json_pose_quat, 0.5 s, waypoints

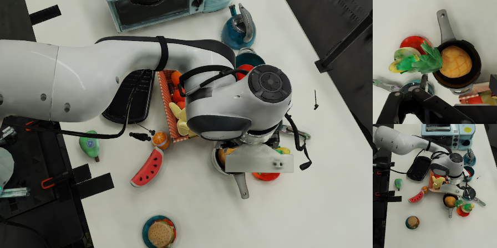R 702 -274 186, 1 -11 -99, -91 40 -6, 89. Camera 499 -375 963, 12 27 -95, 92 -39 0
{"arm": {"position": [0.702, -0.274, 0.186], "rotation": [0.023, 0.545, -0.837, 0.048], "gripper": 0.089}}

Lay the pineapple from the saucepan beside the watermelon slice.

{"arm": {"position": [0.741, -0.295, 0.183], "rotation": [0.010, 0.577, -0.816, 0.046]}}
